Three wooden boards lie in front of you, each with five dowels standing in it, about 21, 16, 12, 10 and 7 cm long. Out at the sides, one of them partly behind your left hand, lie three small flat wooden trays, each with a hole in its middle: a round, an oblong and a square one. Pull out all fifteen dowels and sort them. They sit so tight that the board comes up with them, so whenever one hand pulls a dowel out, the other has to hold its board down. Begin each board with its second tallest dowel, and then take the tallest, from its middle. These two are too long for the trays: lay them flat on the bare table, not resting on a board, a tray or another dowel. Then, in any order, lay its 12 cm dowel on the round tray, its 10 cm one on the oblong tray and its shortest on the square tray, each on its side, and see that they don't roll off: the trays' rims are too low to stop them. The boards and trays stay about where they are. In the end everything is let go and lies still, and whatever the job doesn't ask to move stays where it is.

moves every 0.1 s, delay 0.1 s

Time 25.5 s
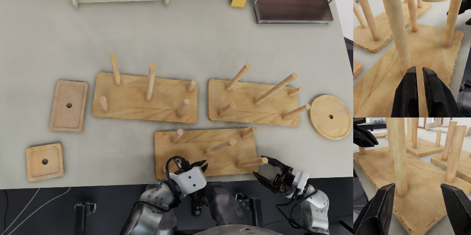C572 R583662263418505557557500582047e609647195 L547661262579536549550507414005e487649201

R489499495502497502500 L513505497501503502500
R491500496 L510503498
R492499496 L509501499502502500500
R492500496500498501500 L508500499502502500500
R492499497 L509499500
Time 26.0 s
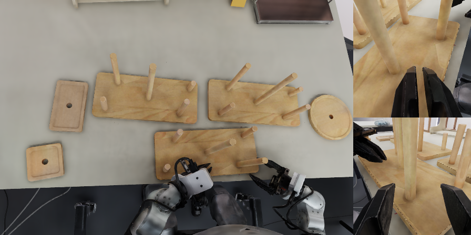C572 R580662262417503555555499583047e608648194 L551666261579540546548506412005e489650203

R492499497501497501500 L509499500502502500500
R493499497 L507498500
R494499498 L505496500
R495499499 L504494500503501499500
R496499499 L504492501503501498500
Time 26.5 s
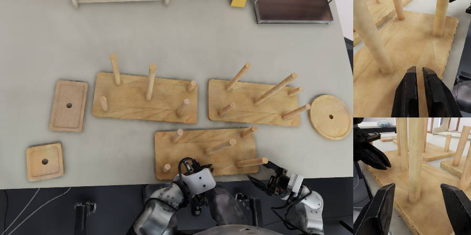C572 R579662261416503554554499584047e608648194 L553668260579542545547506412005e489651204

R496499499 L504492501503501498500
R496499499 L504491501504501498500
R497499499 L503491501504501498500
L503492501503501498500
L502495501
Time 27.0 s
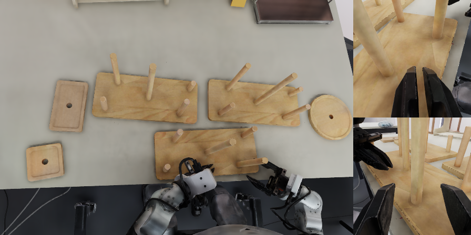C572 R578662261415502553553499585047e607648194 L553668260579541545547507412005e490651204

L501497501
hold
hold
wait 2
R493501505500500501494 L500507501
R486502509500500501494 L501513501500499501500
